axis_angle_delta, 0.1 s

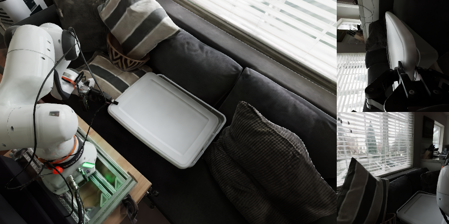R 308 192 167, 36 -91 -19, -12 16 -98, 23. Camera 110 -396 1119, 34 30 -89, 66 -75 0

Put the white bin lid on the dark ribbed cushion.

position: 0.5 0.1 -0.1; rotation: -0.33 0.85 -0.41 1.1; gripper: 0.0
